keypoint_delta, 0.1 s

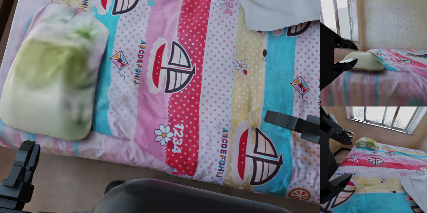R 262 724 132, -71 60 38, 65 76 -1, 94. L -346 817 68, 17 17 97, -3 99 -17, 30. Camera 929, 0 98 21, 100 0 0

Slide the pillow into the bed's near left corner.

R500500500497497500503504500 L501458486500539493502461506
